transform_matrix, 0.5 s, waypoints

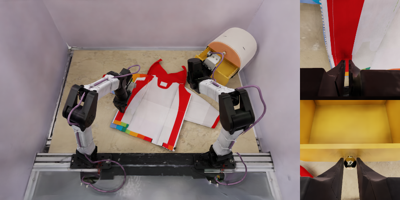R 459 -311 143, 65 -69 -32, -73 -69 0, 21. L 273 165 40, -4 -7 -100, -33 -94 8, 7. Camera -148 16 971, 46 0 -89, 0 -100 0
right matrix: 0.215 -0.726 0.653 0.459 -0.231 -0.687 -0.689 -0.311 0.949 -0.003 -0.315 0.143; gripper: 0.021
left matrix: 0.942 -0.334 -0.040 0.273 -0.336 -0.939 -0.071 0.165 -0.014 0.080 -0.997 0.040; gripper: 0.007

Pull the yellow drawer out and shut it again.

right matrix: 0.227 -0.730 0.645 0.467 -0.225 -0.684 -0.694 -0.321 0.947 0.013 -0.320 0.144; gripper: 0.000
left matrix: 0.942 -0.334 -0.039 0.273 -0.336 -0.939 -0.070 0.165 -0.014 0.079 -0.997 0.040; gripper: 0.000
